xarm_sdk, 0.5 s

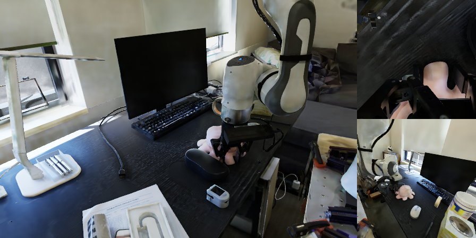R 375 0 14, 6 -6 -100, 73 69 0, 50. Camera 161 620 483, 50 -75 -43, -84 -53 -5
arm.set_servo_cartesian([375.1, 0.4, 13.7, 180.0, 5.0, 133.3])
arm.set_gripper_position(485)

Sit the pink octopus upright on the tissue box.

arm.set_servo_cartesian([375.2, 0.2, 13.8, 180.0, 5.1, 133.4])
arm.set_gripper_position(96)
